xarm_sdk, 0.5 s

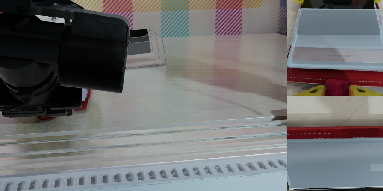R 227 109 23, -13 -2 -99, -6 -100 3, 84. L 109 116 17, 81 -3 -59, -4 -100 -1, 20. Camera -390 60 180, 94 -14 -30, -15 -99 -1
right.set_servo_cartesian([226.9, 108.7, 23.0, 178.5, 7.1, -3.4])
right.set_gripper_position(770)
left.set_servo_cartesian([108.9, 115.6, 17.4, -179.1, -54.1, -3.1])
left.set_gripper_position(182)

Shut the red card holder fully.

right.set_servo_cartesian([224.5, 109.7, 27.5, 179.2, 7.4, -3.3])
right.set_gripper_position(742)
left.set_servo_cartesian([108.3, 118.0, 16.4, -178.2, -53.4, -3.6])
left.set_gripper_position(126)
